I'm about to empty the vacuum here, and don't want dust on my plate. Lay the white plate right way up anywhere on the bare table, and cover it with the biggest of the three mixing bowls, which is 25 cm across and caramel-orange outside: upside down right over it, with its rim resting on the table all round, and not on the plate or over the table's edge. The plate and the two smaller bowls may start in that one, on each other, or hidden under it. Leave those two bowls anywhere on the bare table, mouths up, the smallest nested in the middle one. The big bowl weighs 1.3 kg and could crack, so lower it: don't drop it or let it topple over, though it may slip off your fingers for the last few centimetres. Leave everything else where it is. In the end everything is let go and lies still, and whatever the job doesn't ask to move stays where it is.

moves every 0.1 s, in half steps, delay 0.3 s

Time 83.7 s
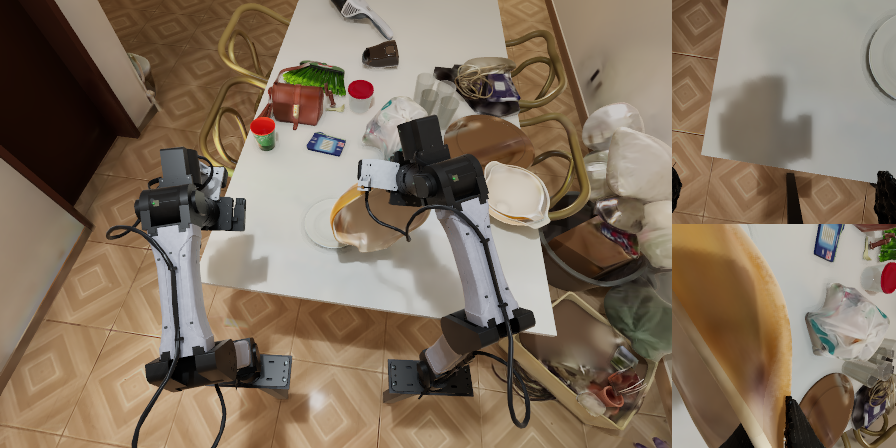C560 R532649366480574565501434575011 L443667349501588548600500498094

R394378635599478528490
R405404630589488529490
R416422625581494529490
R449442608565508524490
R477450589551518519490
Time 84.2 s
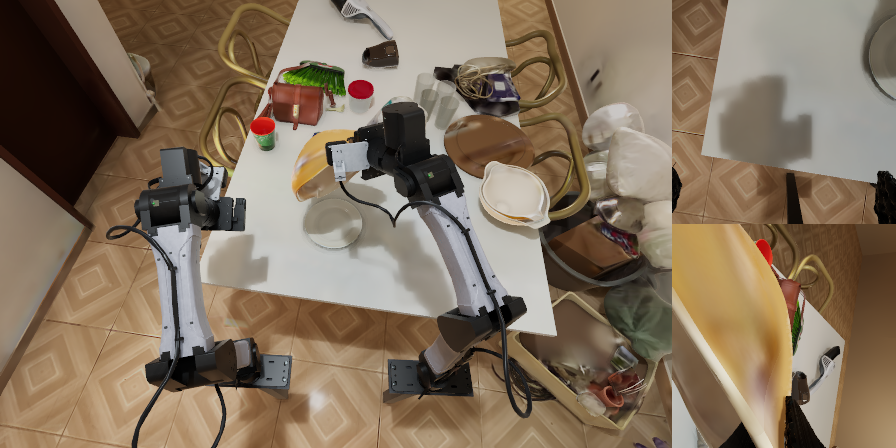C560 R508640383447542574490411544011 L443667349501588548600500498094

R507432564546526516490
R526410549544530517490
R534394540547532518490
R534386540548532518490
R534388538547532518490
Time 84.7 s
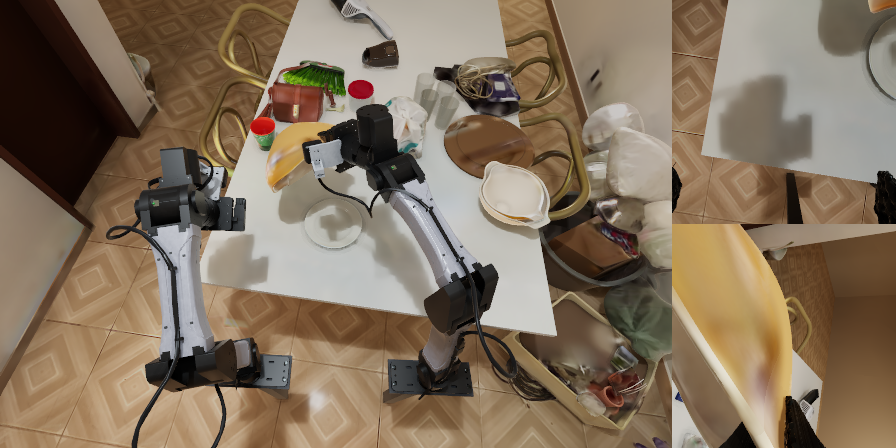C560 R496650393438537569488409539011 L443667349501588548600500498094

R535390538547532518490
R535394538545532519490
R535392536544532517490
R534384534547532518490
R531376531547528518490
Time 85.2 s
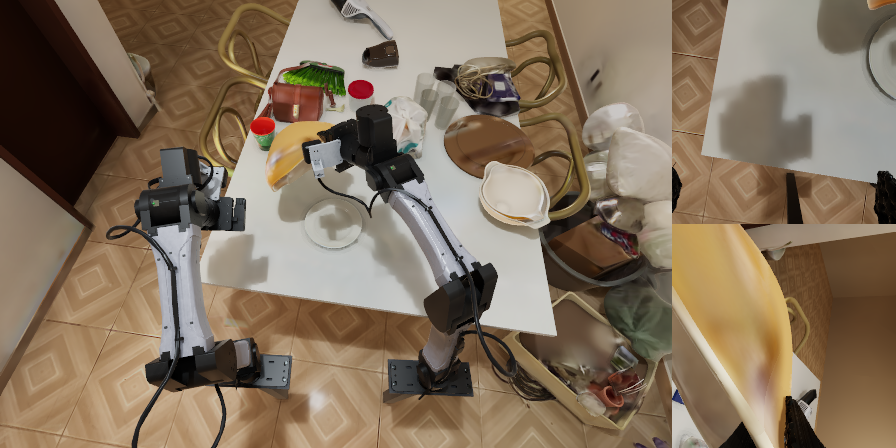C560 R496651393438536570489408538011 L443667349501588548600500498094

R526374528547524520490
R521372523549518520490
R516374520547514520490
R509376518547510520490
R502386520545506519490
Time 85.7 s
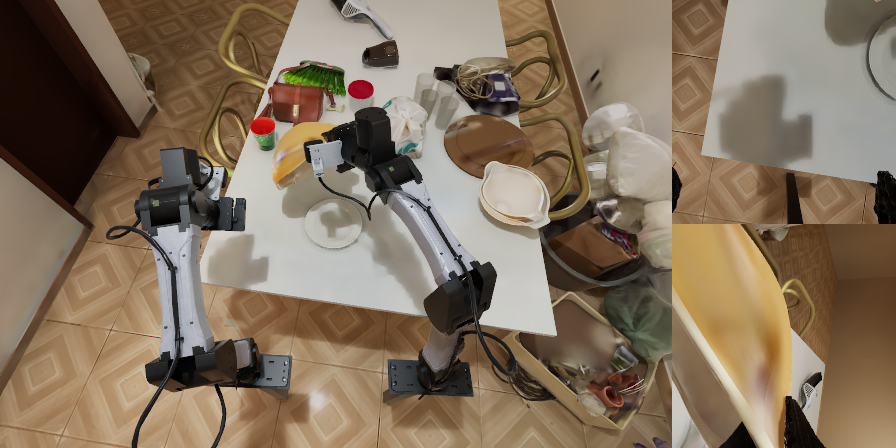C560 R499652396445538575490409539011 L443667349501588548600500498094

R496396522543504519490
R490406525540502518490
R489410526540500518490
R486410525540500518490
R486408525540498518490
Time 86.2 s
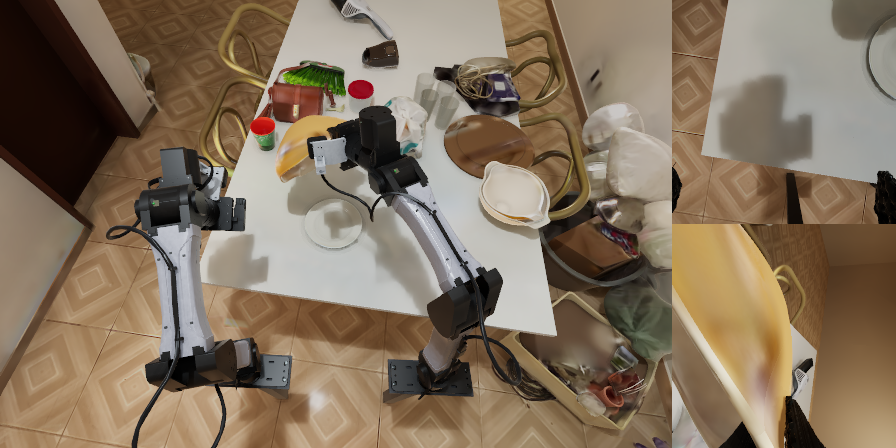C560 R502648395449535578492407536011 L443667349501588548600500498094

R486408525540500518490
R487404522548498522490
R488398518557496526490
R493414510564494530491
R499422496571492532490
R507434479574490534490
R508434471578488534490
R511434466582488535490
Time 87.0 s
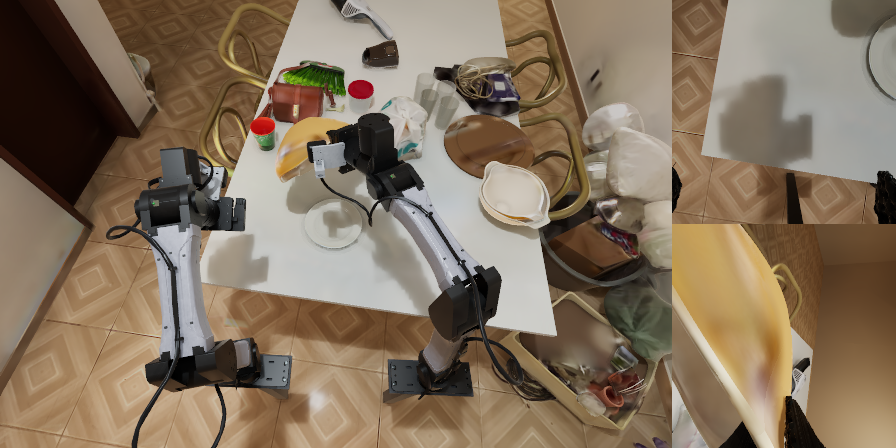C560 R502656395448531580494406533011 L443667349501588548600500498094

R518436462587488538491
R524442460585488539491
R529454457585490537490
R532462458578492534490
R534472459573494532490
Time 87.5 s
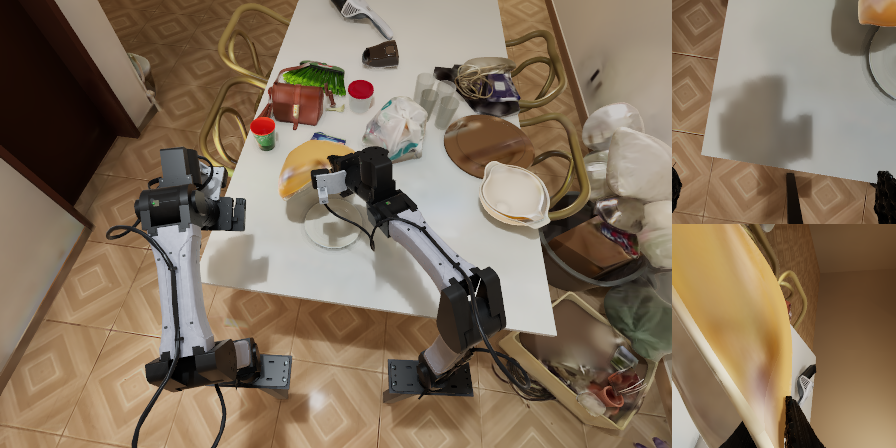C560 R502671392445528579495405530011 L443667349501588548600500498094

R532490464559496527490
R529496471550496523490
R523498479536498517490
R516508491522498511490
R512520497510498506490
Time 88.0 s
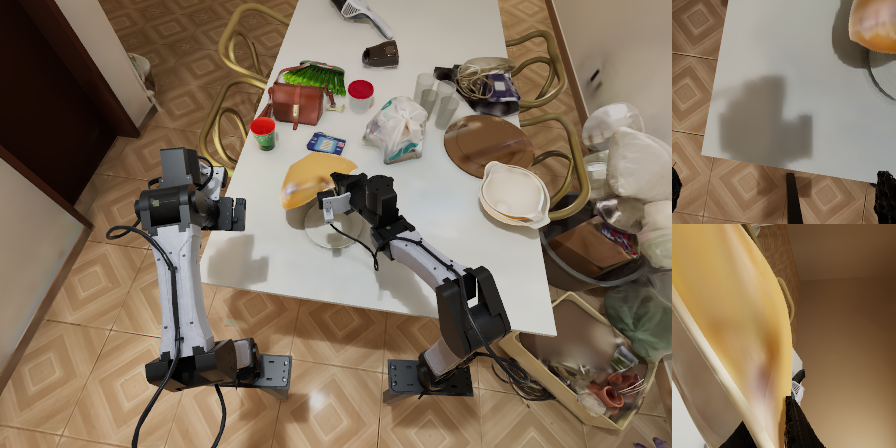C560 R505684386442517579499402521011 L443667349501588548600500498094

R512534499503498503490
R510532499
R510530499
R508530500
R508530500
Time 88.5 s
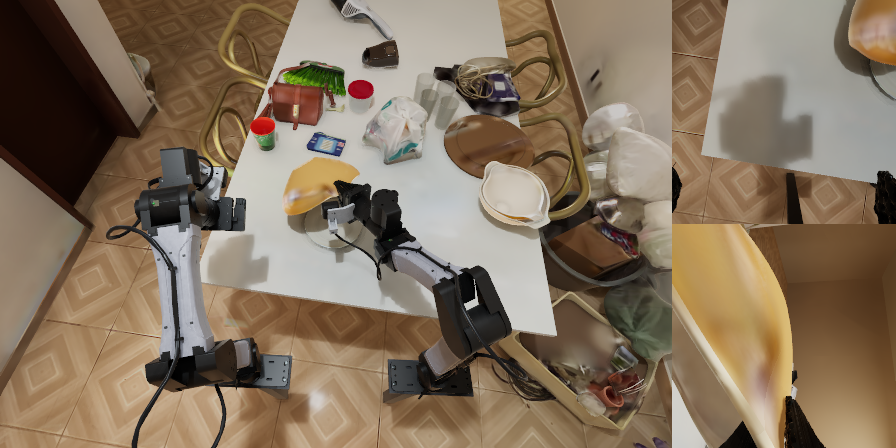C560 R506685385441513579501402517011 L443667349501588548600500498094

R508530500
R508530500
R507528502
R503524503
R502522506
R500518506
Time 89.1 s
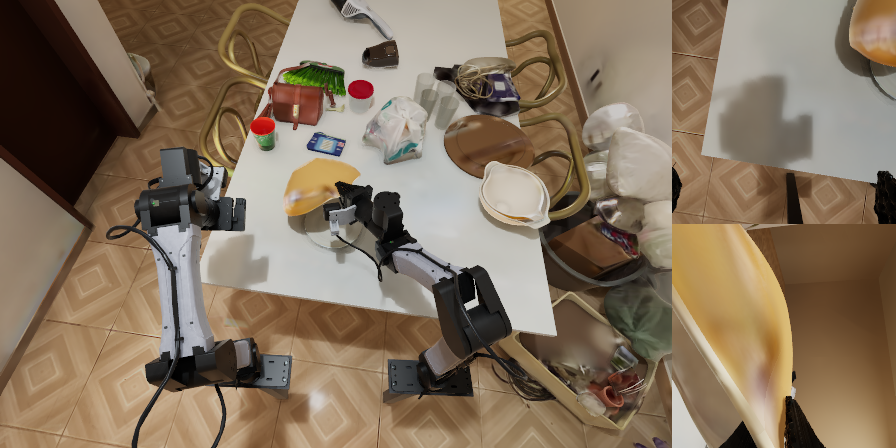C560 R507686384440512579502401516011 L443667349501588548600500498094

R498518507
R498516507
R499516504
R501514504
R501512502
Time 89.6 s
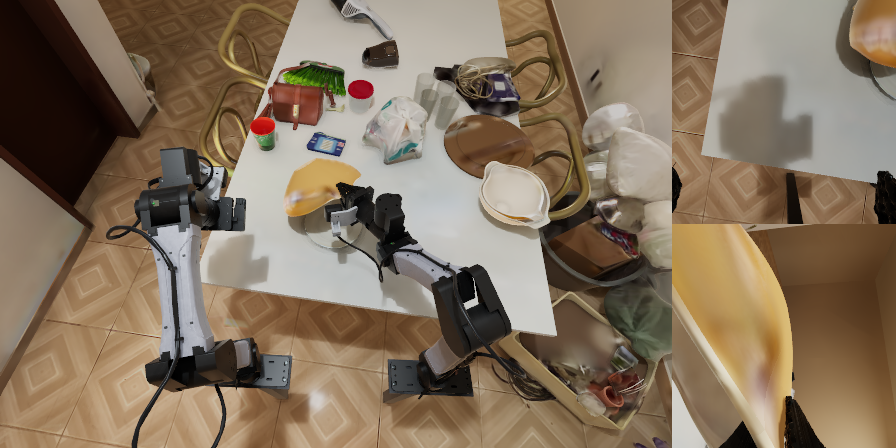C560 R507687385440510579503401515011 L443667349501588548600500498094

R501512502
R502512501
R502510499
R503506497505502495522
R503502495514502490522
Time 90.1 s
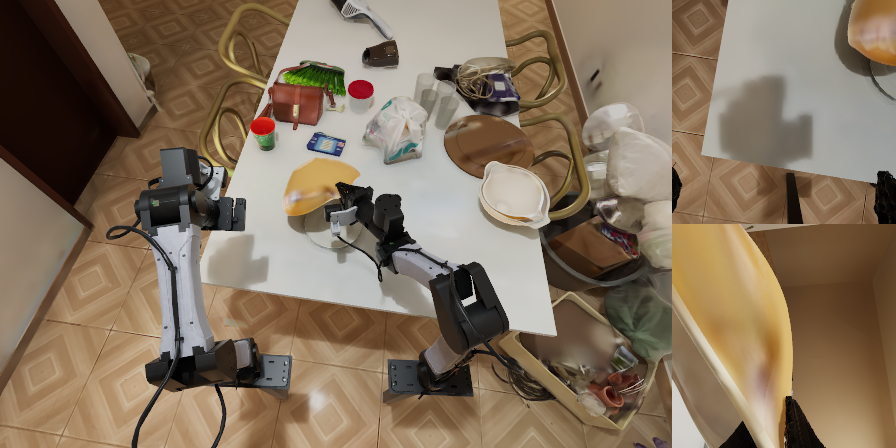C560 R507687385439509579503401514011 L443667349501588548600500498094

R510518483515500487534
R515544471512502482517
R524570460500502479523
R531586454492502479515
R535592453486502479521
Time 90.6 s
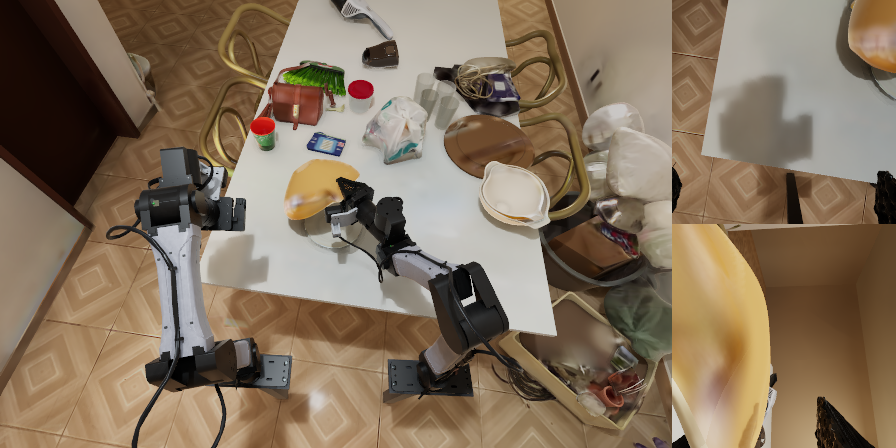C560 R507686383439503579502400505048 L443667349501588548600500498094

R539588454484504481513
R535580461487504483517
R530572467490502486510
R527570476492502486509
R522580483490502486500
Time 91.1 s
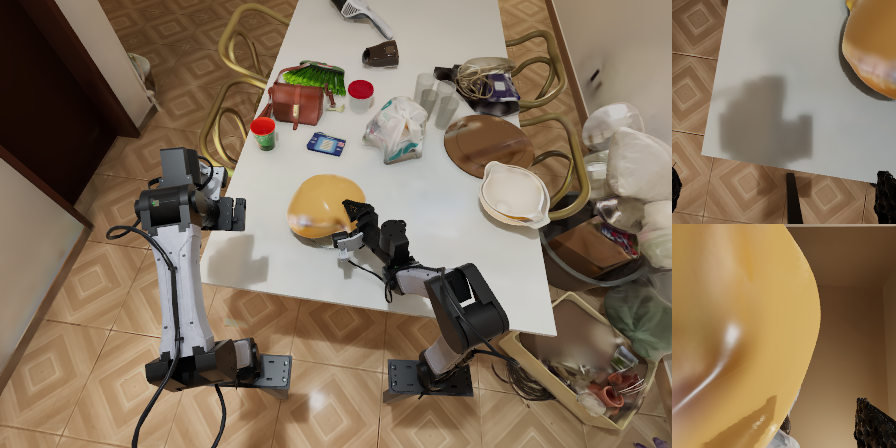C560 R513707373441519579491402516081 L443667349501588548600500498094

R519588486487502483500
R517590487483502482500
R517582485480502481500
R517582481476502480500
R526580468468502476500
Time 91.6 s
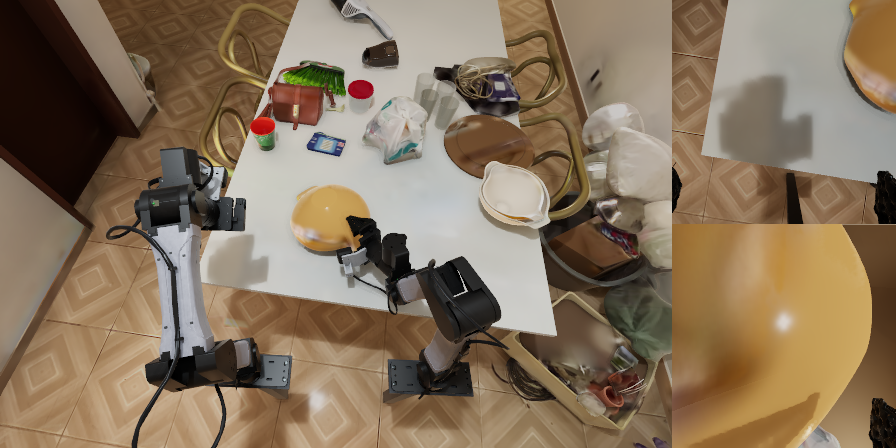C560 R516721369443529577484404524090 L443667349501588548600500498094

R535586453457502472500
R544578434450502468500
R555558420449500466500
R562538408450500468500
R567528398450500470500
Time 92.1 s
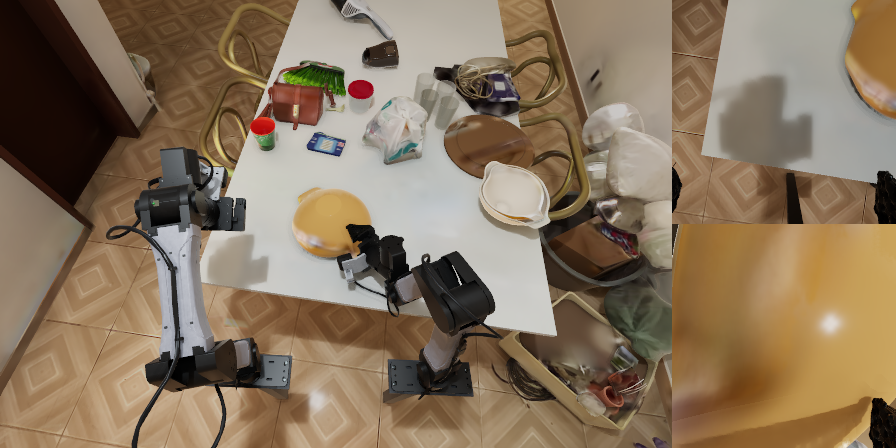C560 R518728367445540573477408532091 L443667349501588548600500498094

R560500400454500475500
R550474405462498482500
R539452425469498486500
R527430447477498492500
R516428467486496496500
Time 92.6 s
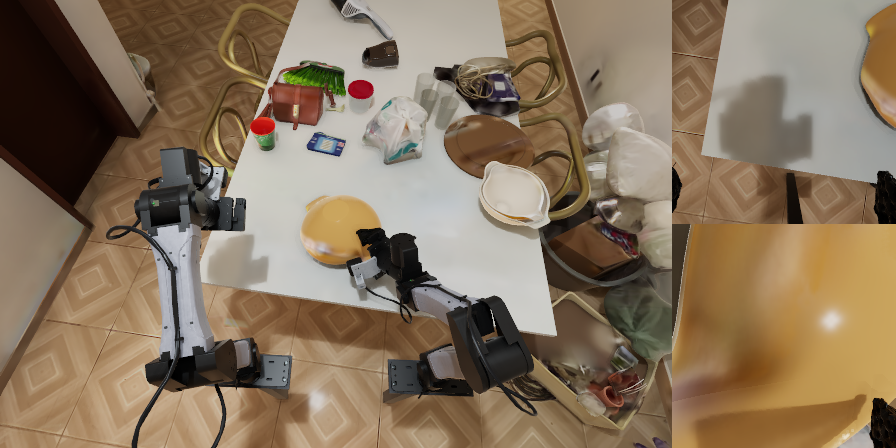C560 R527720357451552570469415543091 L443667349501588548600500498094

R508434477493496498500
R506468476491494496500
R501488475489494497500
R502496477489494497500
R500490479491494498500
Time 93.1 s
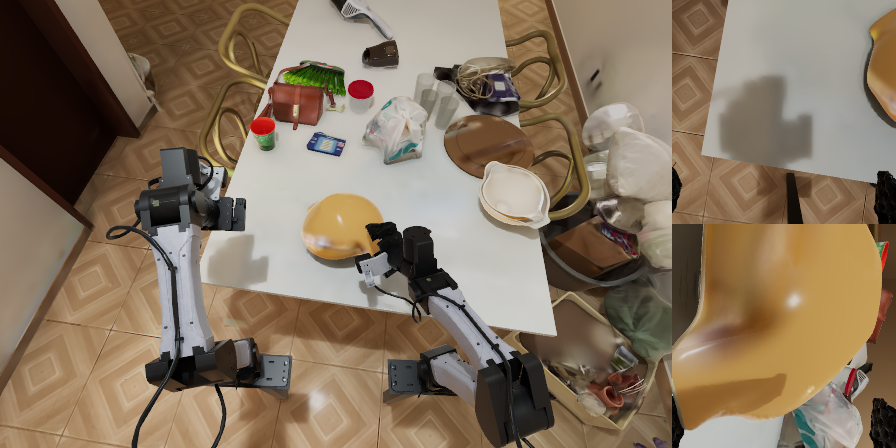C560 R530706355453553571469415543091 L443667349501588548600500498094

R499486482494494500500
R500484484496494499500
R498486484496494499500
R500520479486496496500
R508576471470500490500
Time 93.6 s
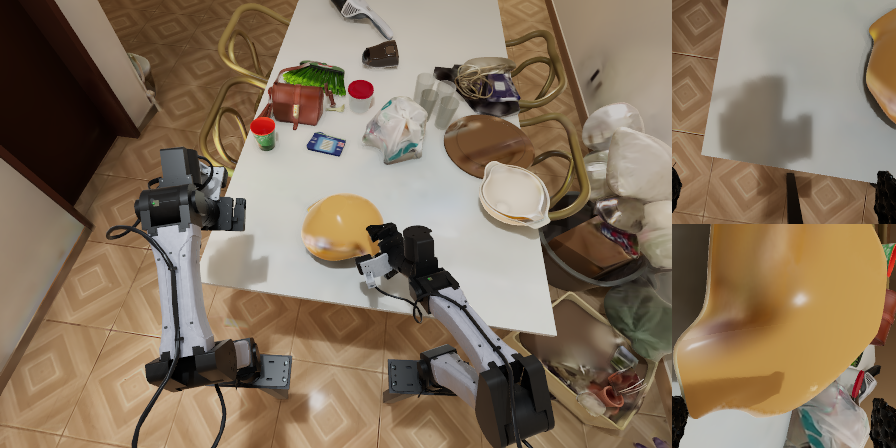C560 R530702354452552571469414542091 L443667349501588548600500498094

R510588470466502489500
R511586472468502490500
R510576475471502492500
R508556477478502494500
R506530486486502496500
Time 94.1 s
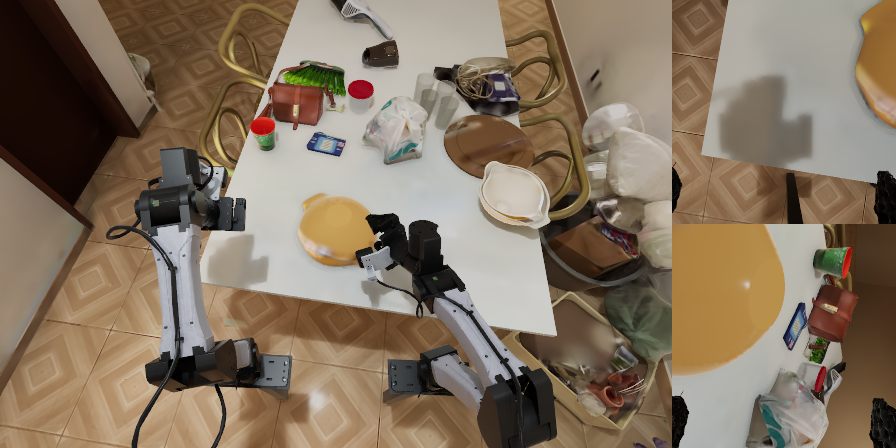C560 R529697355450548572470412537091 L443667349501588548600500498094

R504514493493502498500
R503506497
hold
hold
hold
